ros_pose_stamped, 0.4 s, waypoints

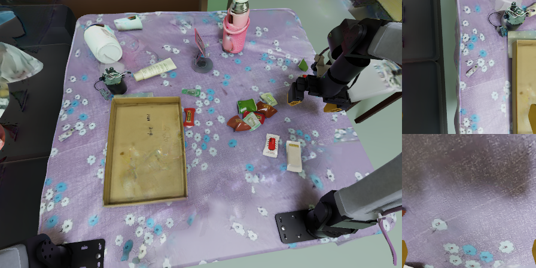R 316 -380 66, 1 -1 -100, -30 -95 0, 92. L 275 347 319, 49 -1 -87, -2 -100 0, 93. Camera 29 12 559, 41 -10 -90, -13 -99 5
right_pose: {position: {x: 0.3161, y: -0.3801, z: 0.0656}, orientation: {x: 0.988, y: -0.154, z: 0.005, w: 0.002}}
right_gripper: {position: 0.0925}
left_pose: {position: {x: 0.2750, y: 0.3474, z: 0.3187}, orientation: {x: 0.967, y: -0.010, z: 0.255, w: 0.005}}
left_gripper: {position: 0.0930}

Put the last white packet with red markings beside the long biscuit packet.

right_pose: {position: {x: 0.4597, y: -0.4557, z: 0.0571}, orientation: {x: 0.994, y: -0.103, z: 0.023, w: 0.008}}
right_gripper: {position: 0.0928}
left_pose: {position: {x: 0.2749, y: 0.3474, z: 0.3188}, orientation: {x: 0.967, y: -0.010, z: 0.255, w: 0.005}}
